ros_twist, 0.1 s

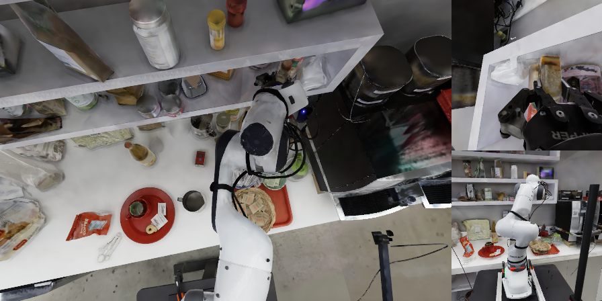R 832 -381 550, 72 -43 -54, 52 86 0, 38. Camera 456 -149 1209, 25 -4 -97, -15 -99 1

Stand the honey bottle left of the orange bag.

twist: {linear: {x: -0.205, y: 0.143, z: 0.014}, angular: {x: -0.01, y: -0.01, z: 0.02}}
gripper: {position: 0.000}
